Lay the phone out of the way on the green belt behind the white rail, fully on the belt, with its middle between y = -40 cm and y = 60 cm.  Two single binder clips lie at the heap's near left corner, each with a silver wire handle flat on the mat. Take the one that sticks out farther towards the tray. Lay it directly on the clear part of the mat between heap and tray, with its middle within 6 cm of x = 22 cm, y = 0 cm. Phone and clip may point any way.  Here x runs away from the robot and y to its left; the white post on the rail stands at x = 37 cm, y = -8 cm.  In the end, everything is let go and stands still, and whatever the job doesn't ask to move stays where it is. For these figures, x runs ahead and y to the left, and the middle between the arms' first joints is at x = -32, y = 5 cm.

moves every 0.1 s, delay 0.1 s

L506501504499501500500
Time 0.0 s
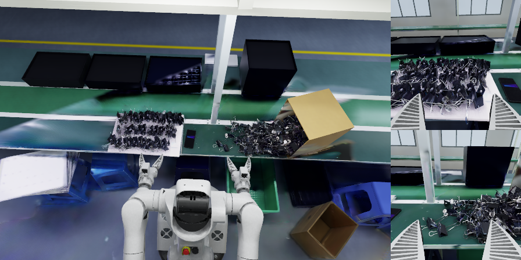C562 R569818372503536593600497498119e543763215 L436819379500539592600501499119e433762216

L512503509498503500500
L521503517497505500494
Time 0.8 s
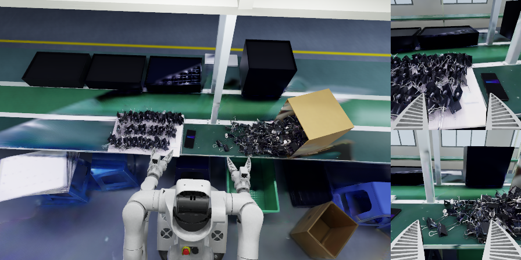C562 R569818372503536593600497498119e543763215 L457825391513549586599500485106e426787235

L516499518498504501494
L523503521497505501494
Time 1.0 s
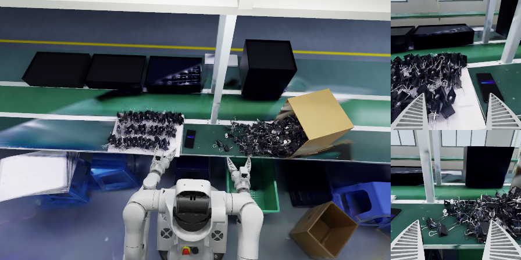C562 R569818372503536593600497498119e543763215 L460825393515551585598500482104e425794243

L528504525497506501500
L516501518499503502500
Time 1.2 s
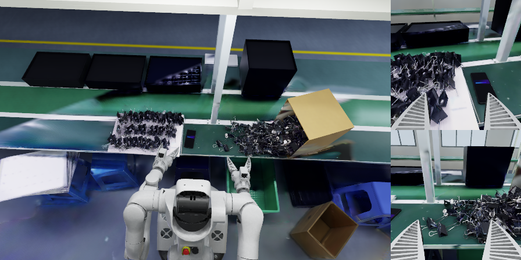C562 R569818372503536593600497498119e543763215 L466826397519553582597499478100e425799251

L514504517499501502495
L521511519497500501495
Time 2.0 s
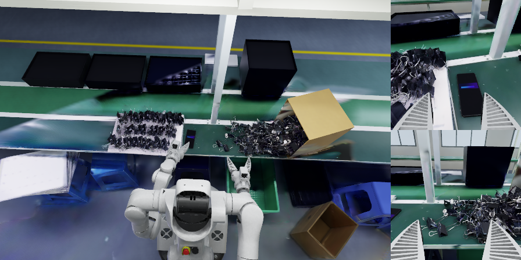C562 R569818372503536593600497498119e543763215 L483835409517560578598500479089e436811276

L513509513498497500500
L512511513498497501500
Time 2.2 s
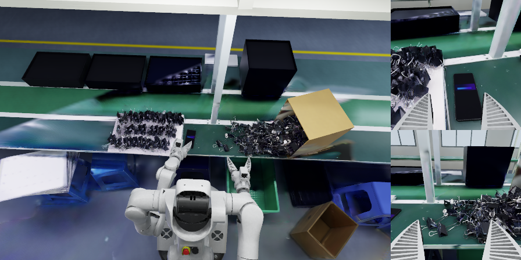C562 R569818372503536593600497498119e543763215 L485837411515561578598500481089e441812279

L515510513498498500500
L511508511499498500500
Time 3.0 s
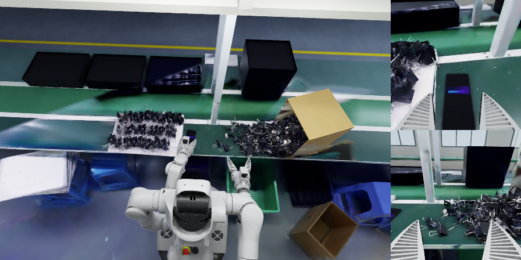C562 R569818372503536593600497498119e543763215 L493843417512564576599499485083e450812285

L503503503
L503502504
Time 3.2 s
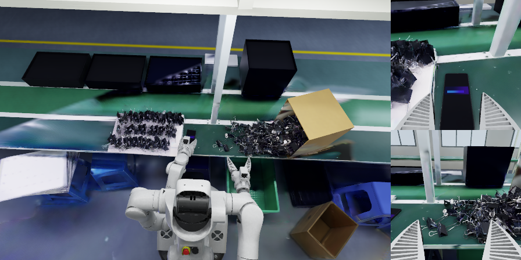C562 R569818372503536593600497498119e543763215 L493844417512564576599499486083e450812285

L502501504499499500500
L500500503
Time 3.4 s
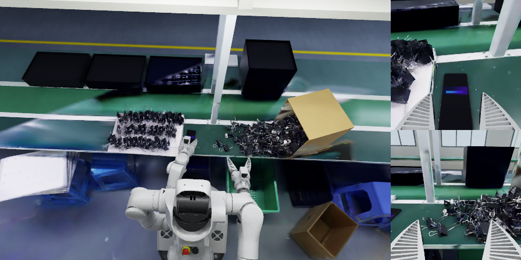C562 R569818372503536593600497498119e543763215 L494844418512564576599499486083e451812286

hold
L498500500
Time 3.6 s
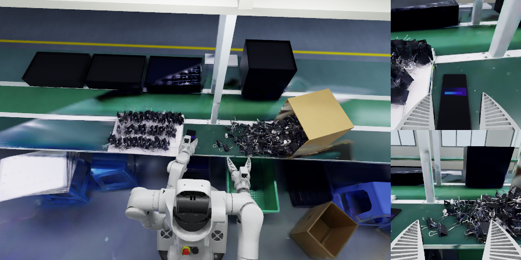C562 R569818372503536593600497498119e543763215 L495844418512565575599498486083e452812286

L498501500
L498501500
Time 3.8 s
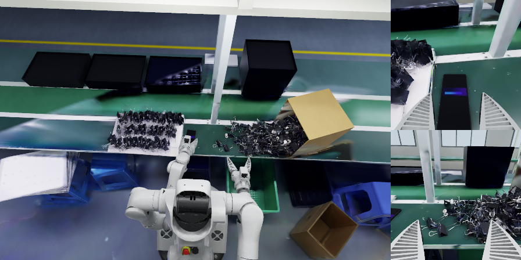C562 R569818372503536593600497498119e543763215 L494844418511565575599499486083e452812286

hold
hold
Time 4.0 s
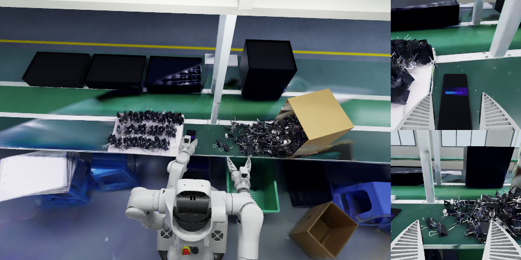C562 R569818372503536593600497498119e543763215 L494844418511565575599499487083e452812286

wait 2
L500502501
L500503502
L500507505
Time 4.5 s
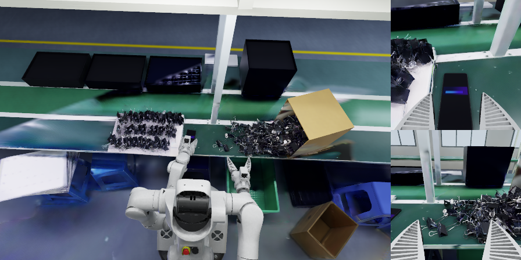C562 R569818372503536593600497498119e543763215 L494845418511565575599499486083e452812286

L500510507
L502513508
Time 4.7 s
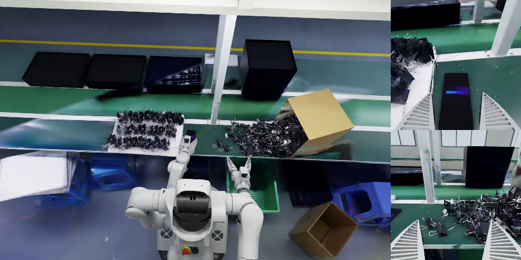C562 R569818372503536593600497498119e543763215 L494847419510565575599499487083e452812286

L502515508501501500500
L503515506e490501501
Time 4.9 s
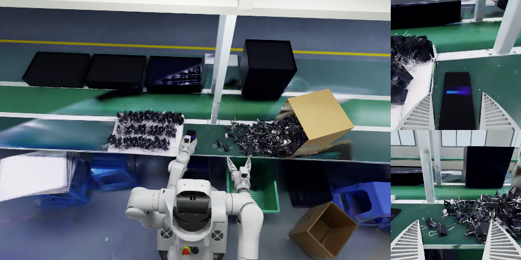C562 R569818372503536593600497498119e543763215 L494850421510565576599500487083e451812287

L503515504
L500511503
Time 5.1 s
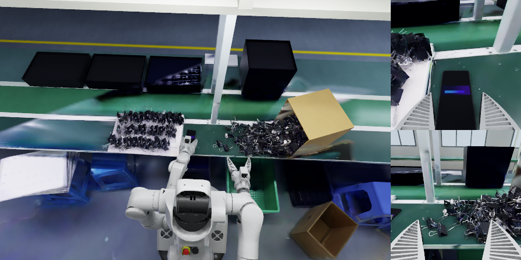C562 R569818372503536593600497498119e543763215 L494853422510565576599500486083e450812287

L501508502
L502505501
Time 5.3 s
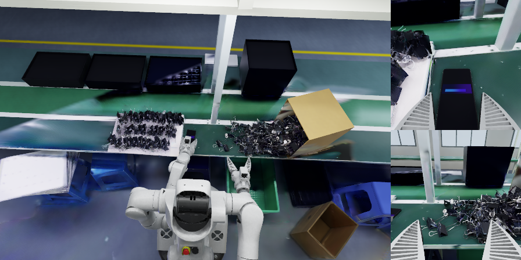C562 R569818372503536593600497498119e543763215 L494854422510564576599500486083e449813287

L502504500
L502503499
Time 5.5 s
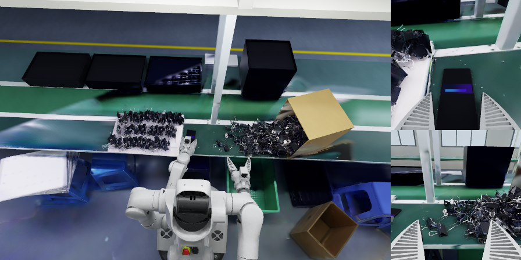C562 R569818372503536593600497498119e543763215 L494855422510564576599500486083e449813287

L502502499
L502502499500500499460
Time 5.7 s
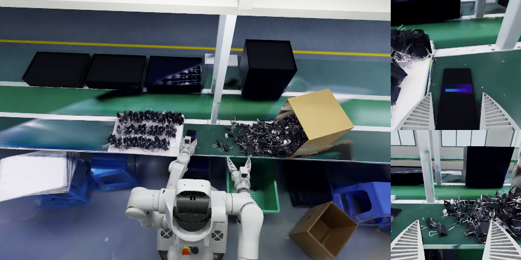C562 R569818372503536593600497498119e543763215 L494855422510564576599501486083e449813286

L503502499500500499460e494500501
L502502498500500499460e494500502
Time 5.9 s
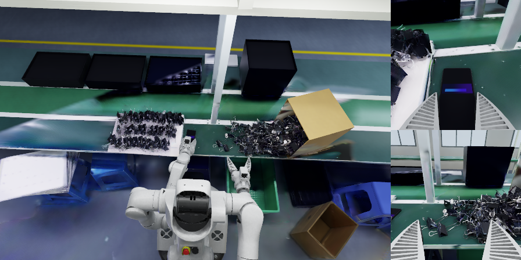C562 R569818372503536593600497498119e543763215 L494855423510564576599500487063e448813286

L502502498499501500460
L502502499499501500460
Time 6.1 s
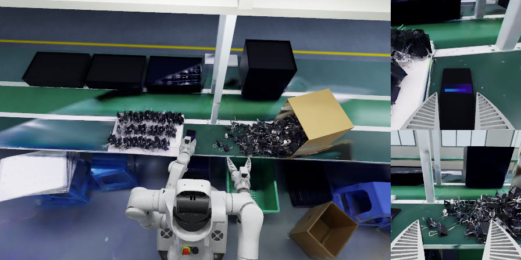C562 R569818372503536593600497498119e543763215 L494855423510564576599500487063e447813287

L502502499499500500460
L502498499
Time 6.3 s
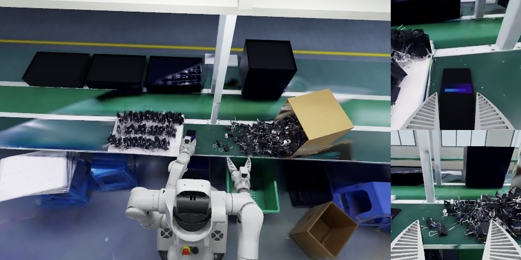C562 R569818372503536593600497498119e543763215 L494855423510564576599500487063e447813287

L503495499
L506484502
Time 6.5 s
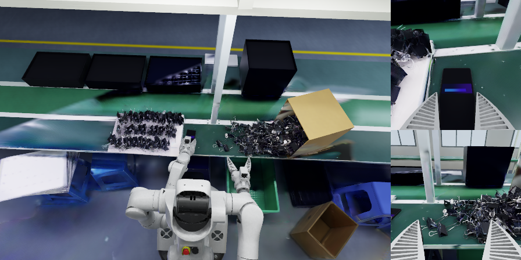C562 R569818372503536593600497498119e543763215 L494855422510565575599500487063e448813288

L508474507
L508473511
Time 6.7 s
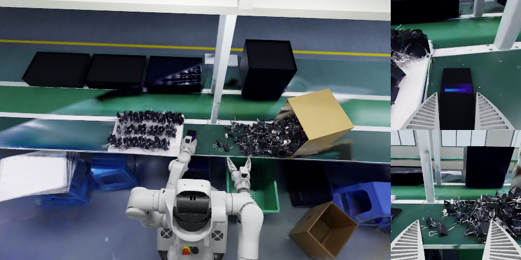C562 R569818372503536593600497498119e543763215 L496851422511565575599500486063e450813290

L506478510
L503486507
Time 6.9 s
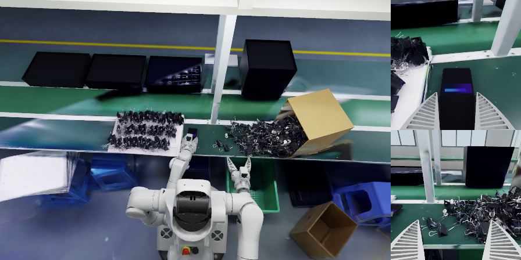C562 R569818372503536593600497498119e543763215 L497848424511565575599500486063e452812292

L500492504e497500505
L499496502e495501502
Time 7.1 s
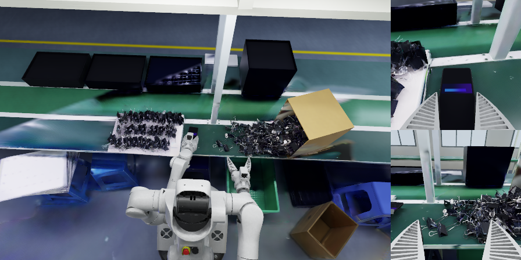C562 R569818372503536593600497498119e543763215 L497846425510565575599500487063e452812294

L500497502
L500497502
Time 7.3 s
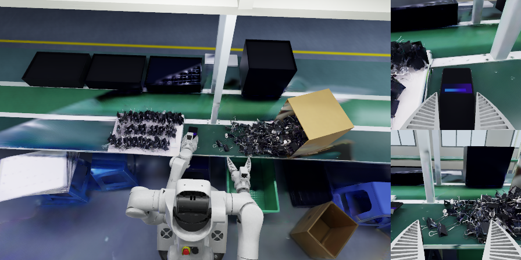C562 R569818372503536593600497498119e543763215 L497846425510565575599500487063e451812294

L501497501
L501498501
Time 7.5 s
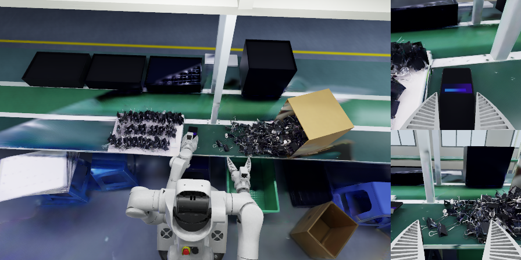C562 R569818372503536593600497498119e543763215 L497846425510565575599500487063e451812294

hold
hold
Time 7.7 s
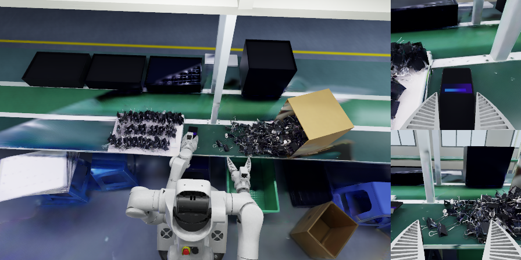C562 R569818372503536593600497498119e543763215 L497846425510565575599500487063e451812294

hold
hold
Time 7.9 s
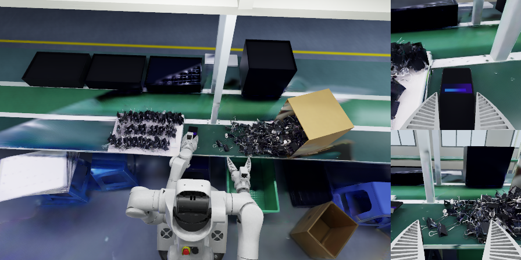C562 R569818372503536593600497498119e543763215 L497846425510565576599500487063e451812295

L501498508
L501498515500501500490
L501497526500502500490
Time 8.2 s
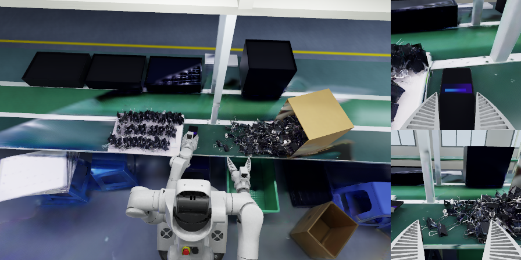C562 R569818372503536593600497498119e543763215 L498845428511564576599500486063e451812297

L503497533500503500490
L503496533
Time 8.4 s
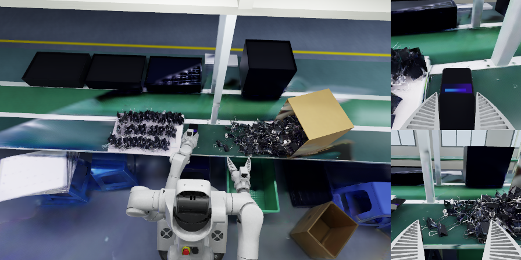C562 R569818372503536593600497498119e543763215 L498845434512564575599500484063e451812303

L503495534500502500490
L504495536e492492536
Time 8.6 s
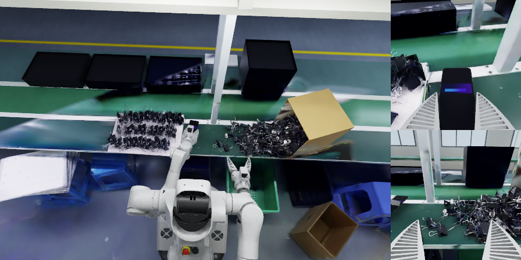C562 R569818372503536593600497498119e543763215 L499844440513565575599500483063e451810310

L503494538500502499490e490490538
L497495526
